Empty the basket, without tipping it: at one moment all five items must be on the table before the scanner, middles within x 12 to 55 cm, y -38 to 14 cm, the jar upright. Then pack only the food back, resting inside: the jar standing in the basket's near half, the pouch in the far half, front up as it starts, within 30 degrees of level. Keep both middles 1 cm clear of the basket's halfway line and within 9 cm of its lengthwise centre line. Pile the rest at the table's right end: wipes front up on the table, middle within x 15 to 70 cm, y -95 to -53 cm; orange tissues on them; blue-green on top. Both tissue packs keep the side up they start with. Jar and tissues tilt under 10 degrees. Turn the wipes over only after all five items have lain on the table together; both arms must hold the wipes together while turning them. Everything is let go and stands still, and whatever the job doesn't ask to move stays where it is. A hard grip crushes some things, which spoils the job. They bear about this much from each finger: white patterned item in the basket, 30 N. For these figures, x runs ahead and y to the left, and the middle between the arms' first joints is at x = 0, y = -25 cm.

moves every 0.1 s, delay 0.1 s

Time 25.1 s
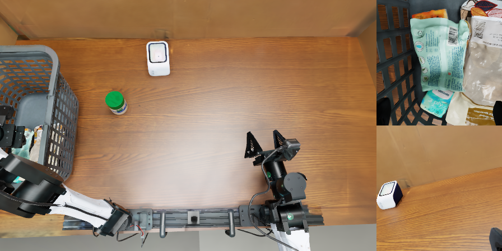C571 R562679308481506598593532516099 L357692301477597506597523509081

L492544501
L494541501
L495537500
L496531500
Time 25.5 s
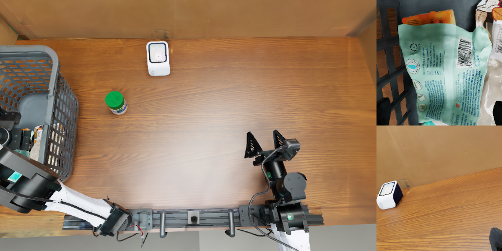C571 R562679308481506598593532516099 L355705302477597505597522509081

L497526500
L500517500
L503511499
L504507499
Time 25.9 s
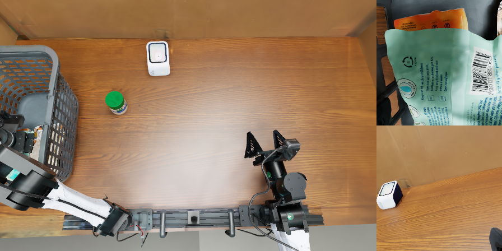C571 R562679308481506598593532516099 L353711302476597505597523509081

L504505499
L504505499
L504504499
L503504500
L503503500
L503503500
L503502500
L503502500
L503502500
L502502500
L502501500
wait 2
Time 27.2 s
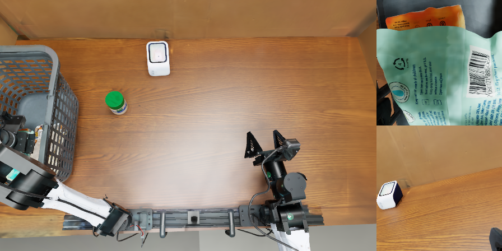C571 R562679308481506598593532516099 L353712302477597504597522509080

hold
L500500501501500500495
L500500501501500500495
L500499501501500500492
L500498501501500500492
L499498502501499501492
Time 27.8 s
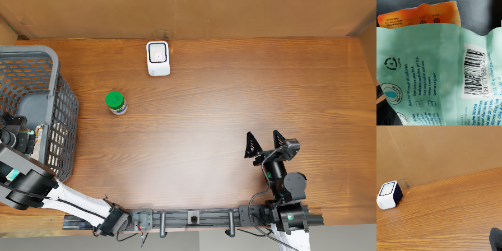C571 R562679308481506598593532516099 L354713301479598504597521509070

L498497502501499501492
L498497502501499501492
L498497502501500501492
L498497502501500501495
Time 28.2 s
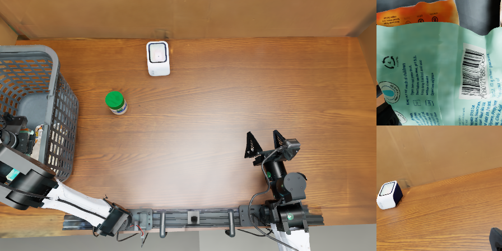C571 R562679308481506598593532516099 L354713301479598504597521509066

L498497501501500501495
L498497501501500501506
L498497502
L498497501
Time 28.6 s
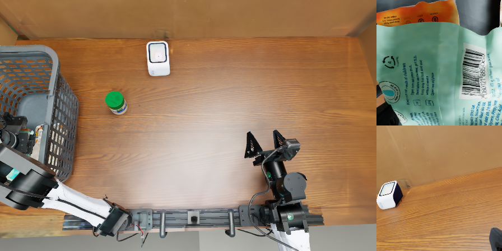C571 R562679308481506598593532516099 L354713301479598504597521509066

L498497501
L498497501
L498497501
L498497501
L498497501
L499497501
L499498501
L499498501
L499498500
L499498500
L499498500
L499498500
L501483500
L503468501
L507443503502501503500
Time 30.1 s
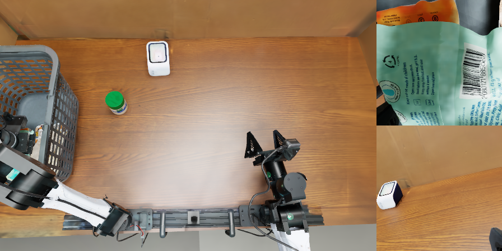C571 R562679308481506598593532516099 L355710301481598503598519509066

L509422506504501506500
L515407509506503510500
L517401515509504514500
L526404515510505514500
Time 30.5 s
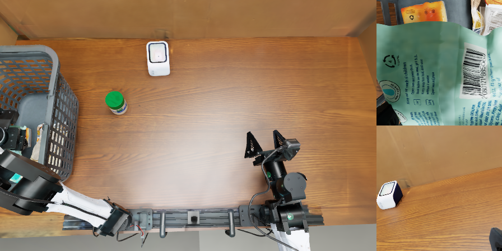C571 R562679308481506598593532516099 L361684302476597508597524506066

L529409513510506514500
L532413512510506513500
L535414511511506513500
L540417511512507513500
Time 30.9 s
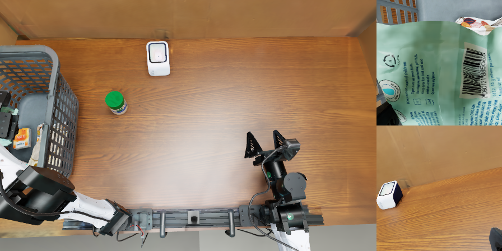C571 R562679308481506598593532516099 L371661306468593518594533501066

L545419511512507514500
L553431512511506512500
L557443512510505511500
L565467512507503507500
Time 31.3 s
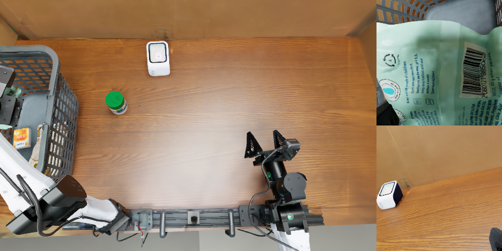C571 R562679308481506598593532516099 L389639312462586534590543493066

L569483512505501504500
L572504512501499500500
L569521512497497497500
L564535514494494495500
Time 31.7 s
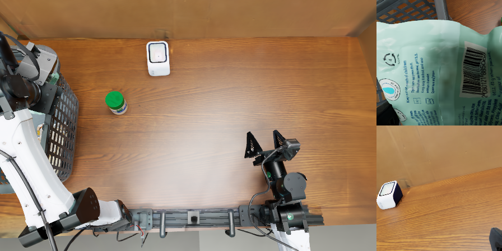C571 R562679308481506598593532516099 L419638320467585540589543484066

L560542514493493495500
L556547514492493494500
L553552517492493494500
L551560519490493494500
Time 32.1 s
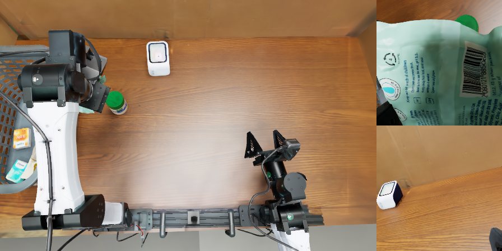C571 R562679308481506598593532516099 L441653326475591533592533480066

L551566518489494494500
L550568516489494493500
L550569514489495493500
L551570511489496493500
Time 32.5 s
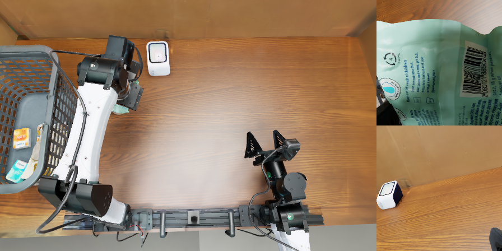C571 R562679308481506598593532516099 L456671332481595525594525478066

L551572509489496493500
L549574507488497493500
L547576506488497493500
L537577502490497495500
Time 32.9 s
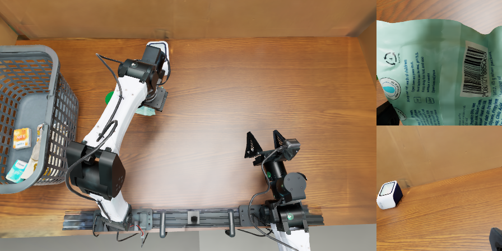C571 R562679308481506598593532516099 L475697338490598516596514476066

L529577498491497497500
L515565493492497499500
L507554491494498501500
L501540491495498502500
